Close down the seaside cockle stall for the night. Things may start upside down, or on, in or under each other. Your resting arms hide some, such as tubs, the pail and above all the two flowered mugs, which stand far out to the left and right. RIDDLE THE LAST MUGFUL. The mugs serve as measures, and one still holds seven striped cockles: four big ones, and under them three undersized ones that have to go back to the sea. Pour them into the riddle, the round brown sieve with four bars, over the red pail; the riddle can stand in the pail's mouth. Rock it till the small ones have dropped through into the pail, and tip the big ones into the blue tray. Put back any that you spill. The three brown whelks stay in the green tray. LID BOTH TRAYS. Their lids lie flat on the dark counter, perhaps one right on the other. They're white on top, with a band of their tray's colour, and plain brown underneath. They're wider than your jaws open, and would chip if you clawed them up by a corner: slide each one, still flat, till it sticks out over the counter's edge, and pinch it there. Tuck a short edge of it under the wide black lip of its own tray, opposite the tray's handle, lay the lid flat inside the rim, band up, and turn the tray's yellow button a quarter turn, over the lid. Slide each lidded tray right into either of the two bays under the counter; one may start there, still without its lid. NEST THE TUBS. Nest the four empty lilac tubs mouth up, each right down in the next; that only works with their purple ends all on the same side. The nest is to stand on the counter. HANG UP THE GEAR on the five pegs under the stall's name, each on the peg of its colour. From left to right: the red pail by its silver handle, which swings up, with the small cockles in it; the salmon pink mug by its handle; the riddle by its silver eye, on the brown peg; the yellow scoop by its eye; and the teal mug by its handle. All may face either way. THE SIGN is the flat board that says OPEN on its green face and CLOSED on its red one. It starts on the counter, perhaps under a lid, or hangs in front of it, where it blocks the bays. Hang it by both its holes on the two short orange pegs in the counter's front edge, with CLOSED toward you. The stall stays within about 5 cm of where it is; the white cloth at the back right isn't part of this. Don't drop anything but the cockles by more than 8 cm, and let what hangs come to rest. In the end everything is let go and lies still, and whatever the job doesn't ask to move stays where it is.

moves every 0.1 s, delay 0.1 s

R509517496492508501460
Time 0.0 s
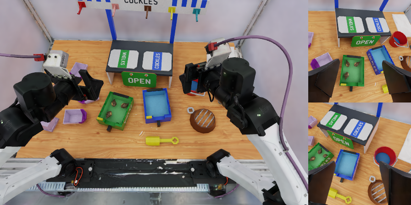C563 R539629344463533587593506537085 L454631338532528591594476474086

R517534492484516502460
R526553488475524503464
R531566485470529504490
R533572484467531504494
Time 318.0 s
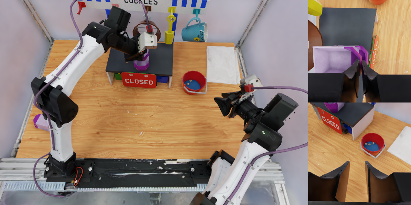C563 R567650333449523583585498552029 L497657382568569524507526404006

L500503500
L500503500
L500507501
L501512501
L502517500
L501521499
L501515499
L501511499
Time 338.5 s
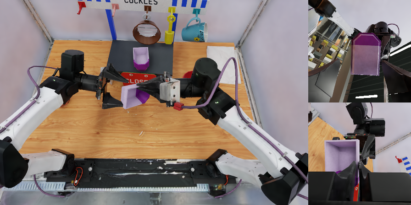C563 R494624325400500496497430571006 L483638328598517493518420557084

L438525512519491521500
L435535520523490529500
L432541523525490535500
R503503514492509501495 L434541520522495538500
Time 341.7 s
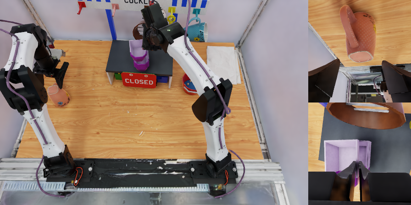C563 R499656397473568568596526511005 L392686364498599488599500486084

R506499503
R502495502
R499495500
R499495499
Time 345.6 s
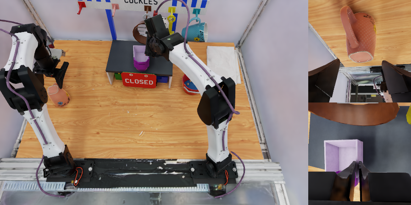C563 R502665398477568570596527507006 L392686364498599489599500486084

R500500501500500500519 L497524499503502501500
L498523495502502500500
R503492491498500498500 L498517496503502500500
R506484482496500497500 L498514497503502501500
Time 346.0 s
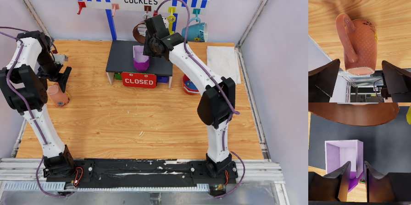C563 R502665398477567570596527506025 L392695363499599487599499486084

R516476475495500495510 L497514497503502501500
R523468470495499494510 L497515495
R532477467493499491508 L498512495502502500500
R539492466491498489500 L497508495
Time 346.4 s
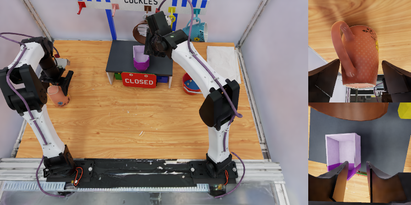C563 R505659393478570568597525505035 L392701362499599487599499486084

R543509466489498486500 L497505496502502500500
R548523468487498484500 L497501496
R550532469486498483500 L497498496
R549532470486498483500 L497496496
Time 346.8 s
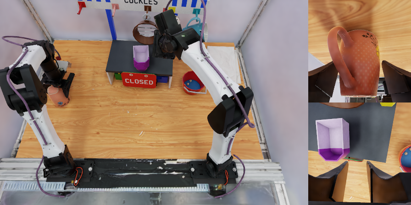C563 R515656385483574565598518505035 L392704362499599488599500486084

R547534474486498483500 L497496495
R545534478487498483500 L497496495
R543536481487498483500 L497496494
R540543485486498483500 L498496495
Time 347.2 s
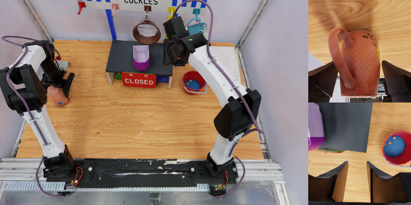C563 R527664379493581558600506503035 L392704362498599488599500485084

R537546488486498484500 L498496496
R534546491487498484500 L499498499
R525537494489498488500
R520536498491498490500
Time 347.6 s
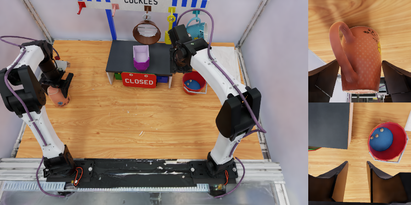C563 R537674377503586551600494503035 L391702361498599489599500484084

R516536501491498492500
R516541500490499492500
R515541500490499492500
R513538499491499493500
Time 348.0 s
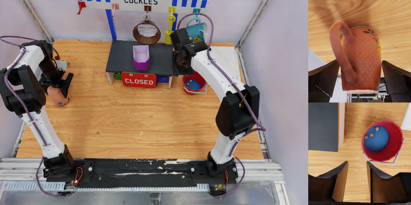C563 R541679377507587548599490504035 L391702361498599489599500484084

R511533499492499494500
R509530500493499495500
R509529500493499495500
R509530500492499495500
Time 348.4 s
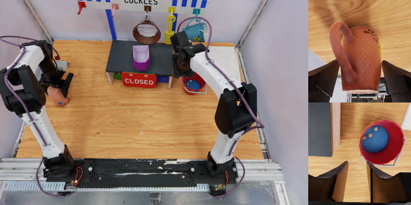C563 R542683378509588547599488504035 L391702361498599489599500484084

R509530499492499495500
R508529498492499495500
R508526497492499496500
R507523496493499496500
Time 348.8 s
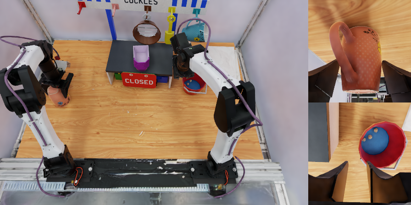C563 R542686379509588546599488504035 L391702361498599489599500484084

R507521496493499496500
R507521495492499496500
R507520495492499496500
R507520495492499496500
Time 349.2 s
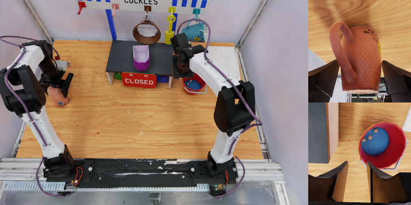C563 R543687379509588546599488504035 L391702361498599489599500484084

R506518495493499496500
R504511495495499497500
R503504495497500498500
R502500496
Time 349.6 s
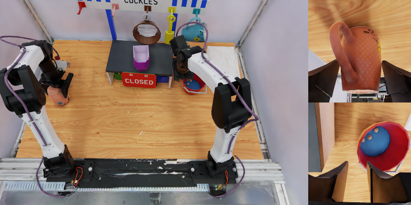C563 R544692379512590542599485505035 L391702361498599489599500484084

R501500496
R501499498
hold
hold
